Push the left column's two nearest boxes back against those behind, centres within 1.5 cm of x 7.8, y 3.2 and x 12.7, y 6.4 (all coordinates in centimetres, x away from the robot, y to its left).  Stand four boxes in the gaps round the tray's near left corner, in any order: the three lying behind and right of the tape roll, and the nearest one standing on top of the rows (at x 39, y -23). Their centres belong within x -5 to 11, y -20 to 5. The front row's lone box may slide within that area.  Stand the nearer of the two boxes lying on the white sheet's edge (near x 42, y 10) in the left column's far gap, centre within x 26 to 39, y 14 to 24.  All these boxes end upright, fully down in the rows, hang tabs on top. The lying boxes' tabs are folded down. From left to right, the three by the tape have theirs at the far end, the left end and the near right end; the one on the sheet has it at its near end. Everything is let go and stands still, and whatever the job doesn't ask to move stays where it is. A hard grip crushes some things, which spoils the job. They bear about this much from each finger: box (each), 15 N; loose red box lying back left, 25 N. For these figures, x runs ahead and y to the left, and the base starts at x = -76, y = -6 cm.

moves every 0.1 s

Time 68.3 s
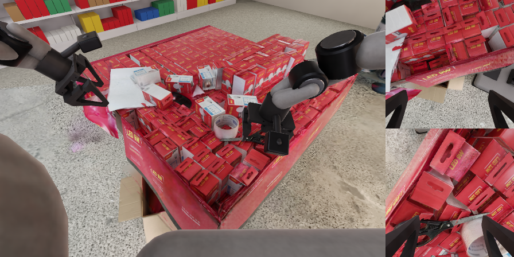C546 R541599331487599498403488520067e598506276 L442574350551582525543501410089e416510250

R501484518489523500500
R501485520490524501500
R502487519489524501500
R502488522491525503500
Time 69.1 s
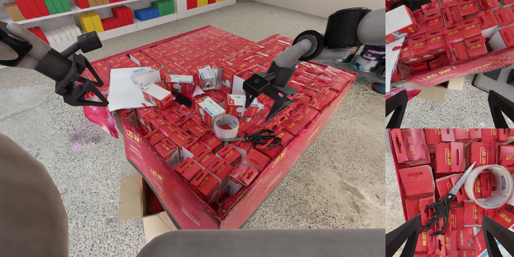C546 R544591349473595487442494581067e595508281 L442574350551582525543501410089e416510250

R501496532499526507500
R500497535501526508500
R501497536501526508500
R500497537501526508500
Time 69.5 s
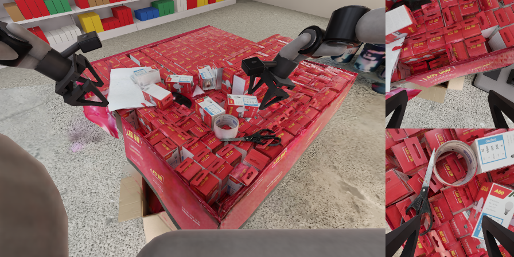C546 R545590363461592499477491597067e594510284 L442574350551582525543501410089e416510250

R499497537501526508500
R500498536501526508500
R501498536501526508500
R502497536501526508500
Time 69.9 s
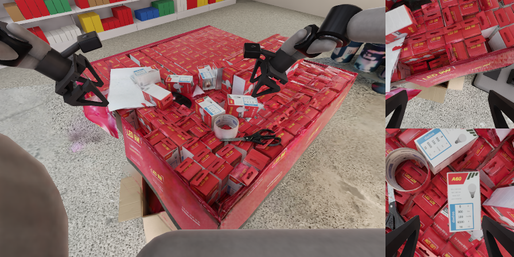C546 R546589377453587517516490598067e593514288 L442574350551582525543501410089e416510250

R501497536501525508500
R501498536501525508500
R501499536501526507500
R501499535500526507500
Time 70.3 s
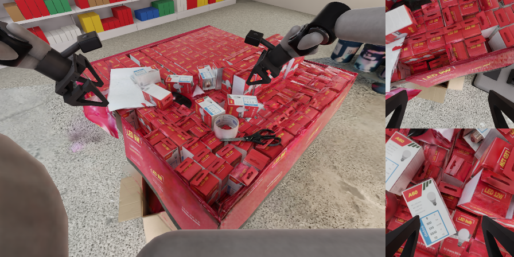C546 R548588392454582535551492585067e589519293 L442574350551582525543501410089e416510250

R500498534500526508500
R501498531501523507500
R501500527500520506500
R500500521500516505500
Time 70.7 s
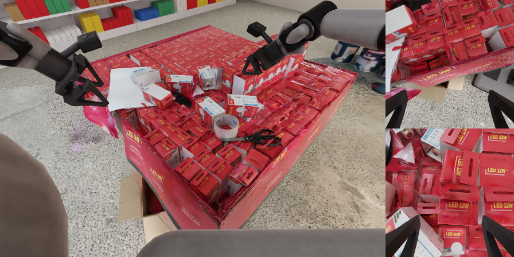C546 R549588404460577549576498565067e584523299 L442574350551582525543501410089e416510250

R499499516500512503500
R499499508500506502500
R499499503
R500499502
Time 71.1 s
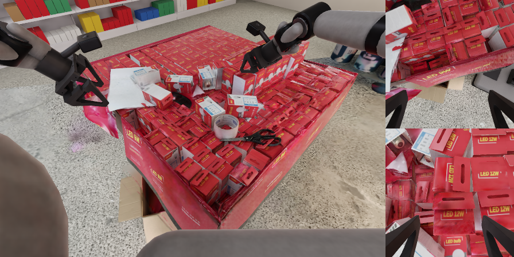C546 R548588407461576552580500560067e581525300 L442574350551582525543501410089e416510250

R500497502
R501496502
R500496502
R500497501
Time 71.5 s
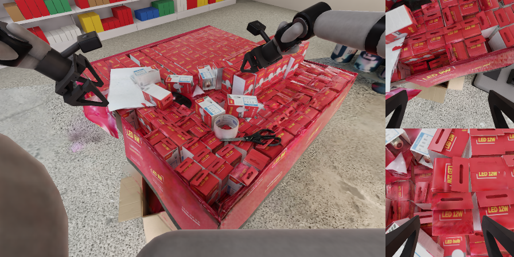C546 R549588407462576552581500559067e581525300 L442574350551582525543501410089e416510250

R500498501
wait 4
R501502500
R501505500
R501508500
R500505501
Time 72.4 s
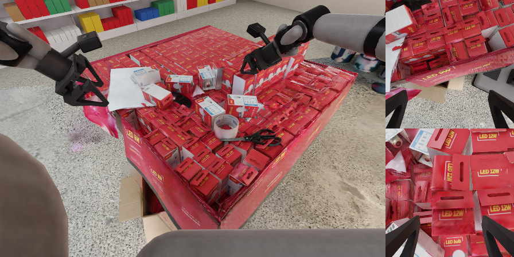C546 R549590407462576552581501559067e581526301 L442574350551582525543501410089e416510250

R501505501
R500505501
R501507501
R501506501
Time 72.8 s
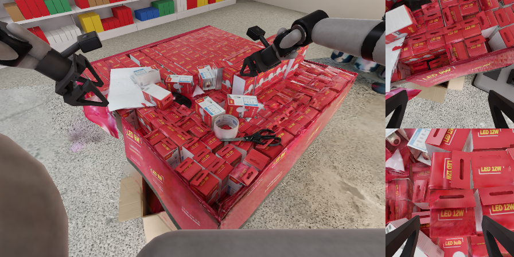C546 R549592407461576552581501559067e581527301 L442574350551582525543501410089e416510250

R500506501
R499506501
R499507501
R500506501
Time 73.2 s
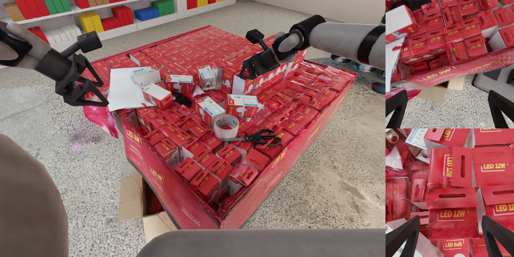C546 R549595407461576552581501559067e581529301 L442574350551582525543501410089e416510250

R500505502
R500506502
R499507502
R499504502
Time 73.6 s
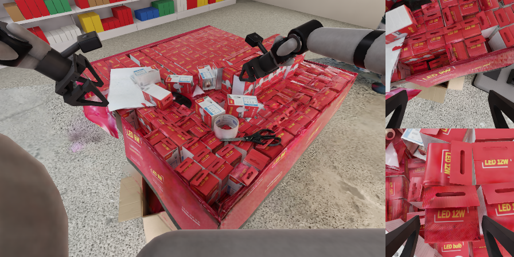C546 R549598407462576552581501558067e580530302 L442574350551582525543501410089e416510250

R498504502
R498504502
R498507501
R498505501
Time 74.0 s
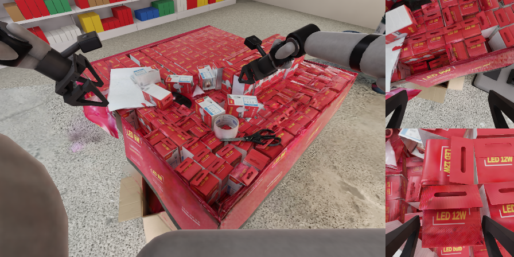C546 R549600408462576552581500558067e579531302 L442574350551582525543501410089e416510250

R499502501499499500495
R499498501500499500495
R498498500500499500493
R498499499500499500493
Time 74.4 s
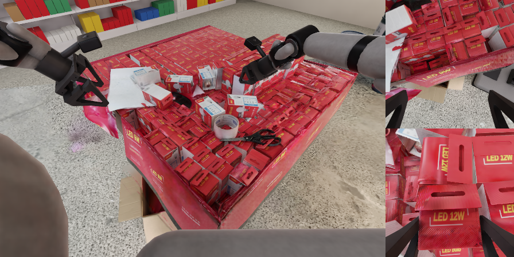C546 R549600408462577552581500558058e579532303 L442574350551582525543501410089e416510250

R498499499500499500494
hold
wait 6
R499486500
R499473500
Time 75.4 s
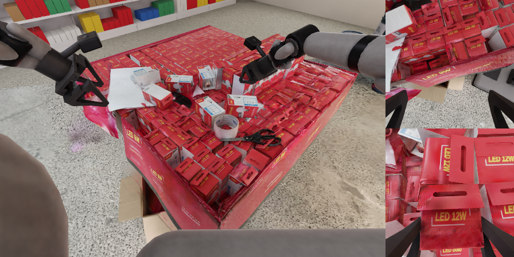C546 R549599408462577552581500559055e579530302 L442574350551582525543501410089e416510250

R501457498
R502447497
R505456497
R506470497
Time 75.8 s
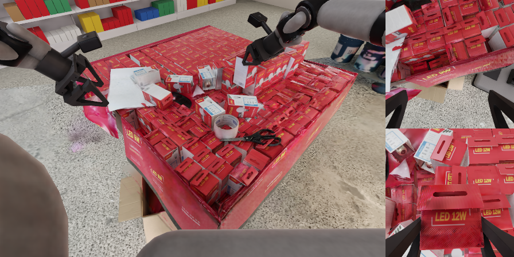C546 R548581407462576553580499559055e580522300 L442574350551582525543501410089e416510250

R504486498
R502497498
R502500498
R503500499
R503501499
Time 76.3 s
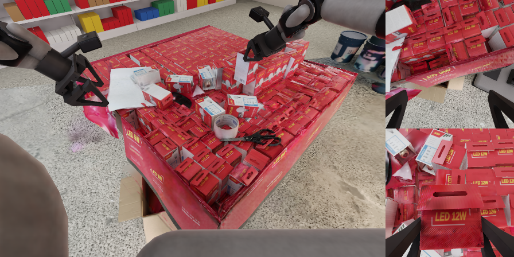C546 R549579407461576553580500559055e581521299 L442574350551582525543501410089e416510250

R503501499
R502499499
hold
hold
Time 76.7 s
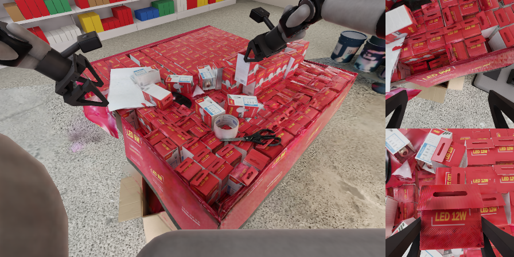C546 R549579407462576552581500559055e581521299 L442574350551582525543501410089e416510250

hold
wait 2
R498499490499496499500
R495499479499491498500
R492499462498484497500
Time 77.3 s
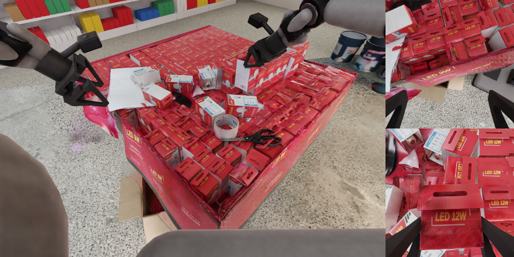C546 R547582400459579546575500566055e585519296 L442574350551582525543501410089e416510250

R491492454499479496500
R491489449500476496500
R491490448500475495500
R490492446499475495500
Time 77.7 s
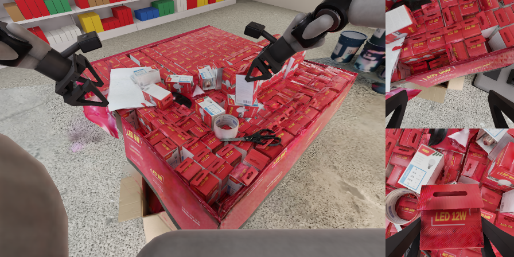C546 R543580377451583528549499587055e594511286 L442574350551582525543501410089e416510250

R489492445499475495500
R488493446499474496500
R488495447498474497500
R487498449496475498500
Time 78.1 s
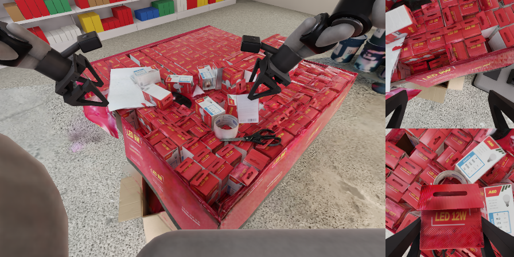C546 R537580355450586506514502599055e598505277 L442574350551582525543501410089e416510250

R485500450495475499500
R483503453493475500500
R483506454491475501500
R483509457490475502500
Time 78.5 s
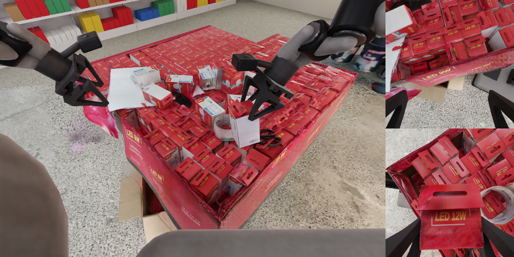C546 R532581336452585479480513597055e599505274 L442574350551582525543501410089e416510250

R482510458489475504500
R480513459488476504500
R480514459487476504500
R480514460487476504500
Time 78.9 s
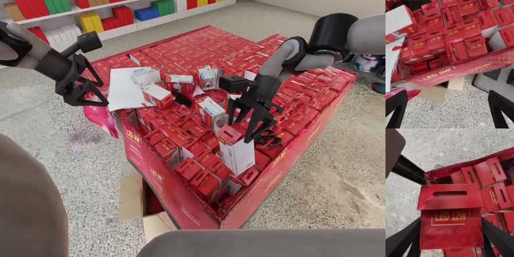C546 R524586320459576450449526582055e597509280 L442574350551582525543501410089e416510250

R481514462487477504500
R487516475492484502500e487511518
R494519488496491501500e490508513
R499516497499497501500
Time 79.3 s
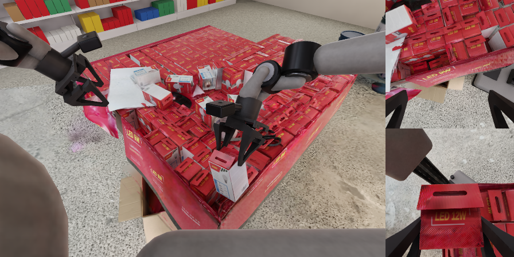C546 R520592310468569435434533567055e593513286 L442574350551582525543501410089e416510250

R500510501
R500506501
R500503501
R500501502
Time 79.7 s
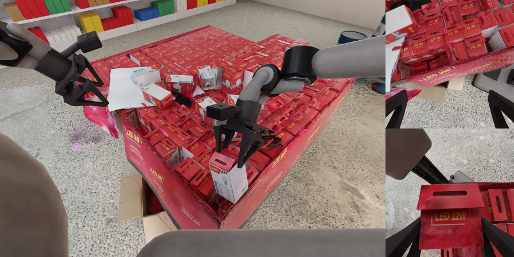C546 R520594310468569435434533567055e593514287 L442574350551582525543501410089e416510250

R500501502
R500501502
R500501502
hold
hold
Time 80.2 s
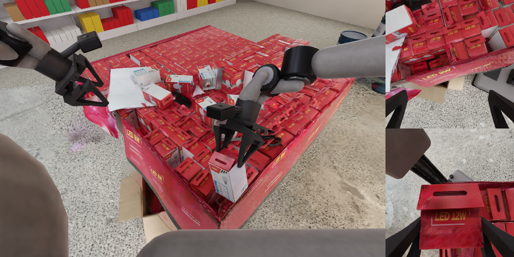C546 R520594310468569435434532567055e593515287 L442574350551582525543501410089e416510250

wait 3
R500502501
R499505502500500499500
R499507502
R499506501501501499500
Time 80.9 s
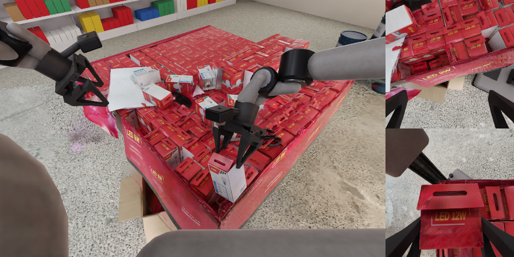C546 R519596311468570436434532567055e592516288 L442574350551582525543501410089e416510250

R500506501
R500505501501501500500
R499506502
R499506502501501500500
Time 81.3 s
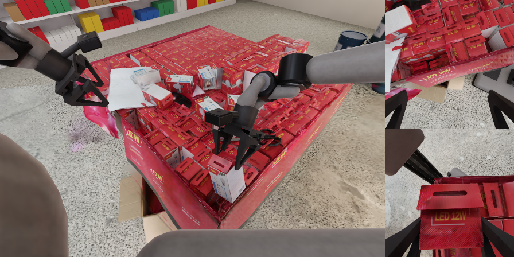C546 R519599312468571437435531569055e592517288 L442574350551582525543501410089e416510250

R501505499503501502500
R502504497505500505500
R504503495505500506500
R503503495504500505500
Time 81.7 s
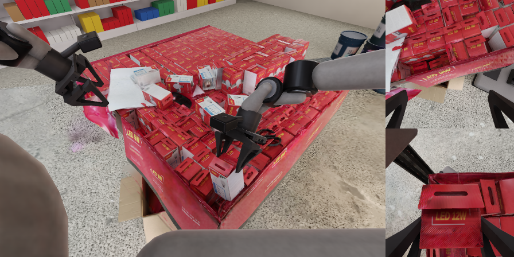C546 R520602312463573442434523571055e594517287 L442574350551582525543501410089e416510250

R503503495504500504500
R503503495504500504500
R503503494503500504500
R502503495503500504500
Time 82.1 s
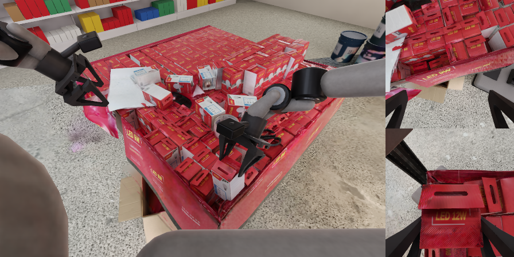C546 R522604311459574446433515572055e597518285 L442574350551582525543501410089e416510250

R502503494503499504500
R502503494503499504500
R502504495503500503500
R502504495502500503500
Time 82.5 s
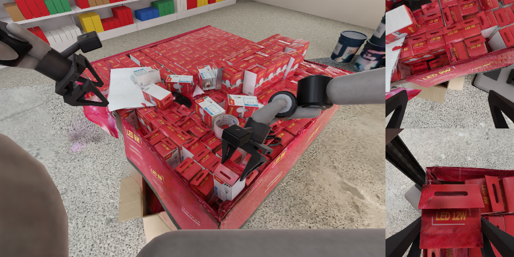C546 R523606310456574450432509573055e599519283 L442574350551582525543501410089e416510250

R501504496
R500504497
R499505498
R499505498501500501500
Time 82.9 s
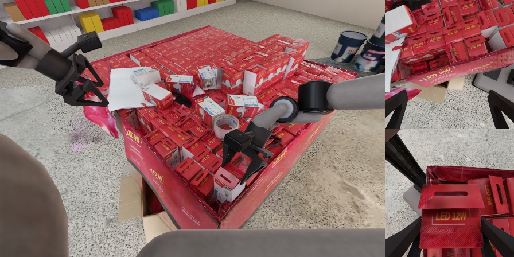C546 R523609309455574450431507572055e599520283 L442574350551582525543501410089e416510250

R500506499
R500506499
R500506500
R500506499
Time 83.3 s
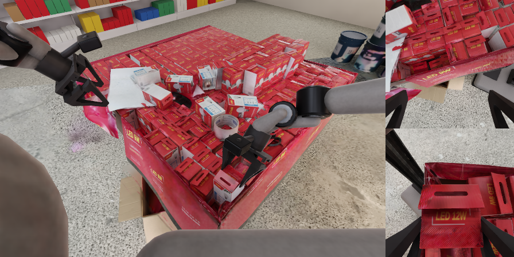C546 R523611308455574450431506572055e599522284 L442574350551582525543501410089e416510250

R500506499
R500506500
R500506500
R500506500
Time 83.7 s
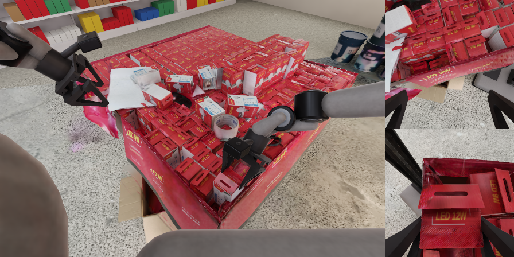C546 R523614308455574450431506573055e599523285 L442574350551582525543501410089e416510250

R501506501
R502505501
R502505502501500501500
R501503502
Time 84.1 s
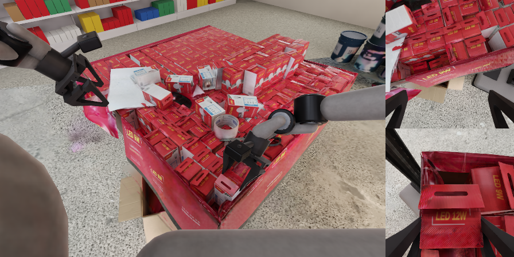C546 R524617309454574451431506572055e599525285 L442574350551582525543501410089e416510250

R503501503
R504499505
R505499506
R505499507
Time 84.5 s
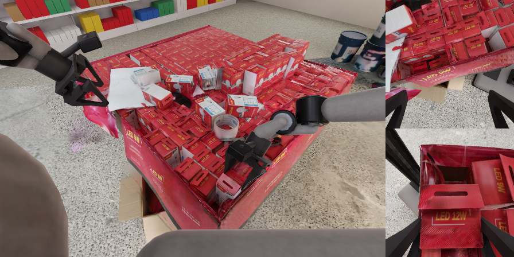C546 R526618310453574451432505573055e599526286 L442574350551582525543501410089e416510250

R505498507
R506498506
R506498506
R506498506
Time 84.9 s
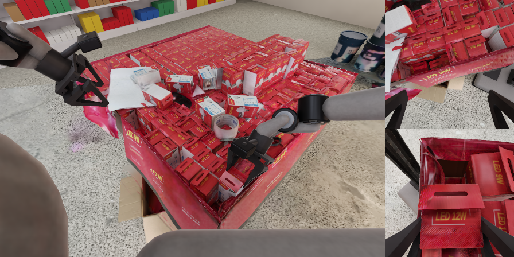C546 R528618312453574451432505573055e599526286 L442574350551582525543501410089e416510250

R504498505
R501497502
R501497501
R501497502
R500497502
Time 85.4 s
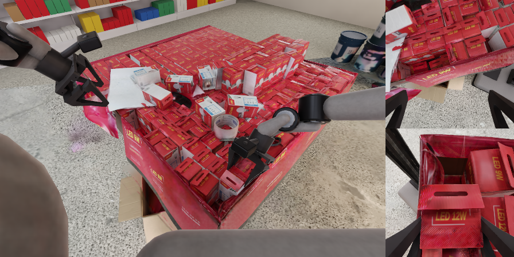C546 R528618313454574451432505573055e599527286 L442574350551582525543501410089e416510250

R500497501
R501498501
R501498501
R500498500
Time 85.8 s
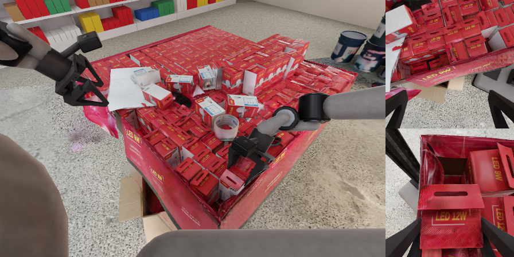C546 R528618313454574451431505572055e599527286 L442574350551582525543501410089e416510250

hold
hold
R500499500500500500511
R500498500500500500511
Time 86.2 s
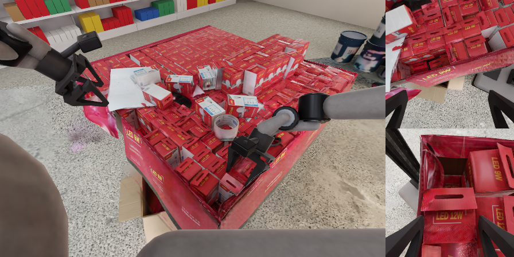C546 R528618313454574451431505572061e599527286 L442574350551582525543501410089e416510250

R500498500500500500507
R500498500
R500490500
R500482500
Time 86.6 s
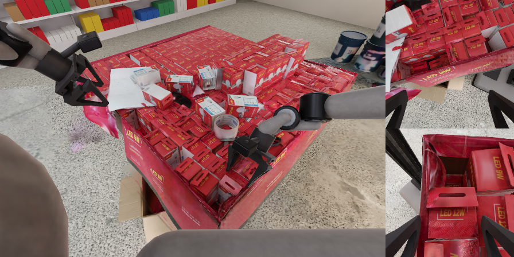C546 R529617313454574450431506572065e600525285 L442574350551582525543501410089e416510250

R502467505501504499500
R504458510502508498500
R513459522505516495500 L511501505500503500500
R519466529507523493500 L522503510500505500500
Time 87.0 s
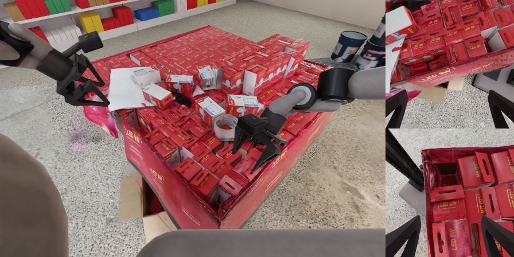C546 R532602319451578461443505582065e602515278 L444575351552582524541501409089e416511252

R521470534507526494500 L541507516501509499500
R522472534506526495500 L551508521501512499500
R524478537505527497500 L558510524501513499500
R524480540504527499500 L560510525502514499500
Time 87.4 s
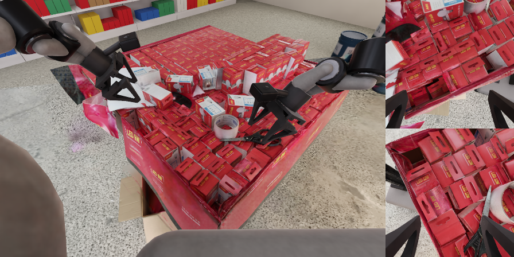C546 R541592333446583486477501597065e604508269 L464578359556581517526502404089e418517265

R526485545503527501512 L561511524501514499500
R529488549502528503512 L561511523501514498500
R531491549501528504507 L562511523501513498500
R530495547500527505500 L562512522501513499500
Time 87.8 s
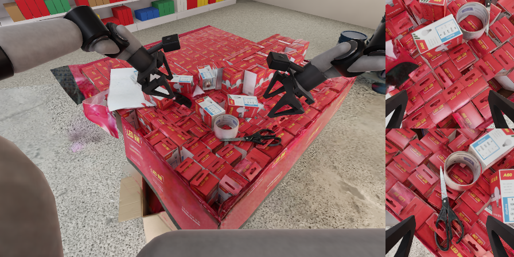C546 R552586353441580510515498599076e605508269 L487583370559580508509504400089e426526282

R526498541500524504500 L563514521501512499500
R521498535500520504500 L563515521501511498500
R513499525500514503500 L562519519501508498489
R511500519500511501500 L561523517500506499489
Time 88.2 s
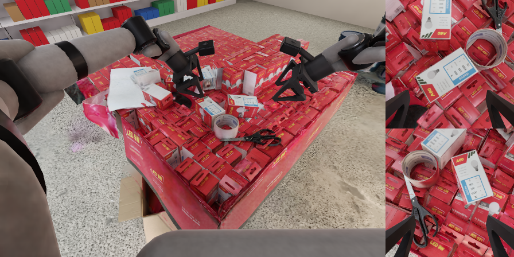C546 R560584365441577526539499592076e605510272 L510591379560580502497505400081e440535297

R505501510499506500500 L554522513500504499494
R502500504 L547520511
L534514508
L524510507
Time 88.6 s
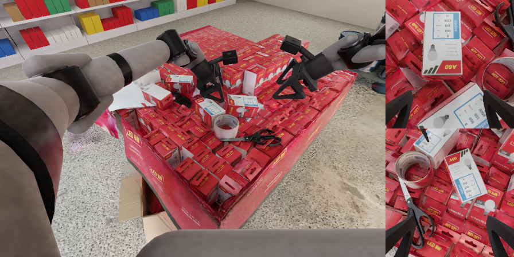C546 R560584367442577527541499591076e604510273 L525599382561579500494504400078e453541304

L514503504
L505499503
L501498502
L500498502
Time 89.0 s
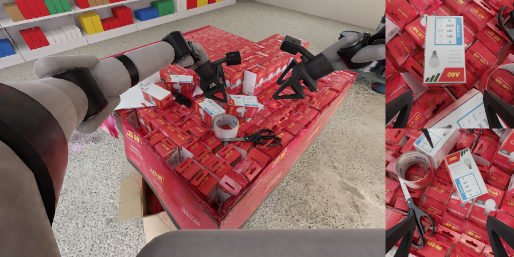C546 R560584367442577527542499591076e604510273 L527599383561579500494504400078e455542305

L501498501
L501498501
L500498501
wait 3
L501502502500500499500
L502504503500499498500
L504507502499500498500
L504506501
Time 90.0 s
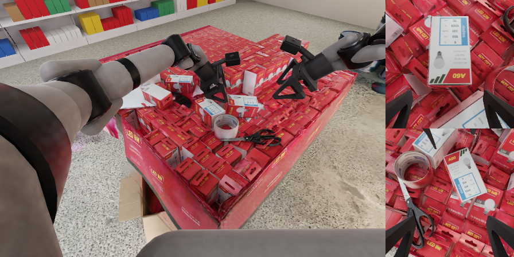C546 R561584367442577527542499591076e604511273 L528601385563578501495506400078e456544305

L505505500499500499500
L506505499
L506506499499500499500
L504506499
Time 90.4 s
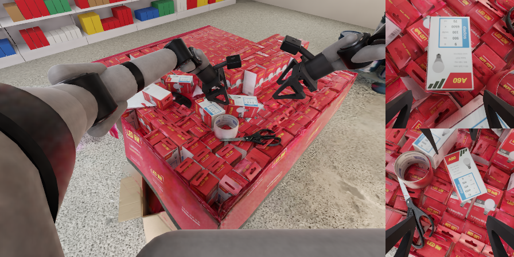C546 R561584367442577527542499591076e604511273 L529603385564577500495505400078e457545306

L504505500
L505505500
L506505499
L506505499
